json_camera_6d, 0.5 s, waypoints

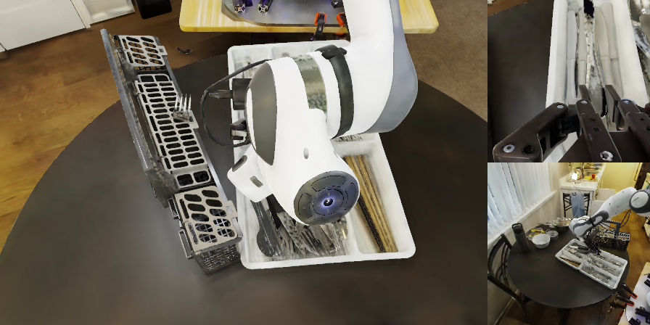R 29 -83 629, -16 -35 92, 99 -3 16, 21. Camera 569, -1 -46 -89
{"arm": {"position": [0.029, -0.083, 0.629], "rotation": [0.031, -0.935, -0.353, 0.987, -0.027, 0.161], "gripper": 0.021}}

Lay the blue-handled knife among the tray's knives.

{"arm": {"position": [0.032, -0.083, 0.627], "rotation": [0.032, -0.934, -0.355, 0.985, -0.030, 0.169], "gripper": 0.000}}
